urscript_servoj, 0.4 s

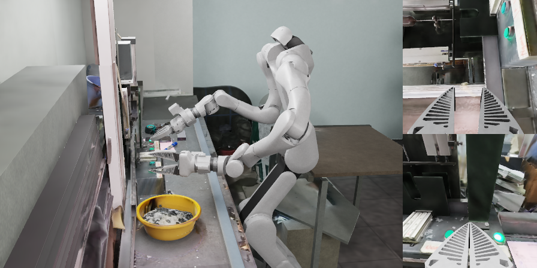R joints -85 0 -2 -133 -3 -58 5, 581 -203 126, 86 6 -50, 7 -100 0, 0. L joints 40 74 87 -122 18 42 44, 580 219 185, 97 -22 0, 1 5 -100, 58. Camera 546 1784 871, -10 -93 -34, -99 11 0
servoj([-1.4848, 0.0014, -0.0288, -2.3206, -0.0600, -1.0092, 0.0835]) # right
rq_move(255) # right
servoj([0.7067, 1.2891, 1.5104, -2.1308, 0.3138, 0.7335, 0.7734]) # left
rq_move(132) # left

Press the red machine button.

servoj([-1.4963, -0.0115, -0.0051, -2.2920, -0.0491, -0.9644, 0.1018]) # right
rq_move(131) # left
